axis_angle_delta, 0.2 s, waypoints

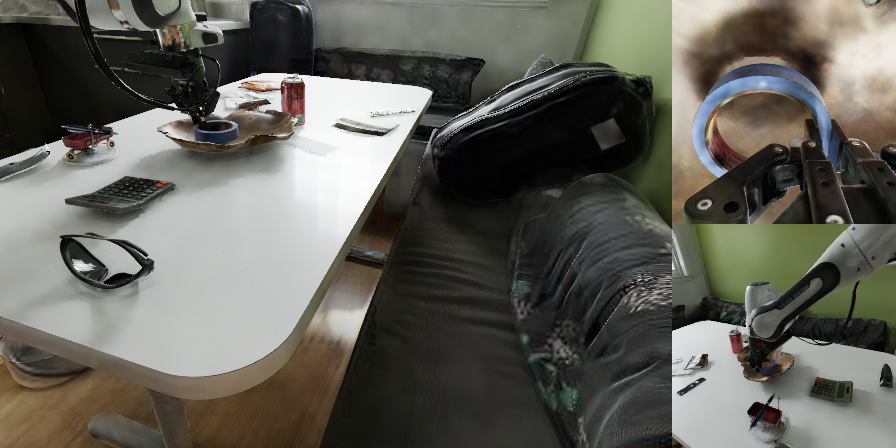R 742 307 48, 15 5 -99, -31 95 0, 12. Camera 269 -507 322, 66 55 -51, 66 -75 4

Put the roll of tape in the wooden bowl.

position: 0.4 -0.3 -0.4; rotation: -0.39 0.05 0.92 0.9; gripper: 0.0
